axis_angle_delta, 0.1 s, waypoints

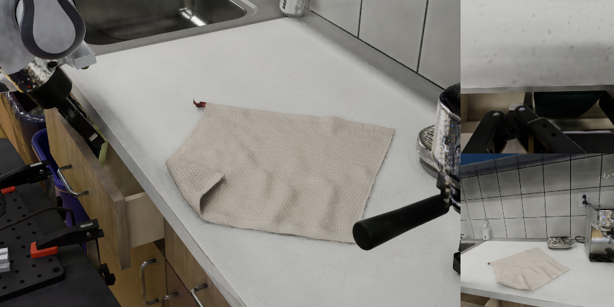R 336 197 129, 52 -3 -86, -6 -100 0, 73. Camera -75 -1007 858, 43 73 -53, 86 -51 0

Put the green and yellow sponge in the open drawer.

position: 0.4 0.3 0.2; rotation: -0.24 -0.93 0.29 0.7; gripper: 8.8
